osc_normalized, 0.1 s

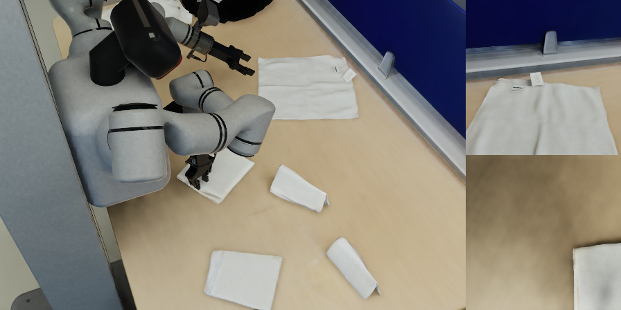R 174 39 43, 0 0 -100, 86 51 0, 27. L 424 327 143, 80 -21 -56, -24 -97 2, 64. Camera -70 -785 1082, 25 62 -74, 93 -37 0

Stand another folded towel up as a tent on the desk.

[-0.024, 0.004, -0.013, 0.000, 0.000, 0.000, 0.12, 0.000, 0.000, 0.000, 0.000, 0.000, 0.000, -1.00]
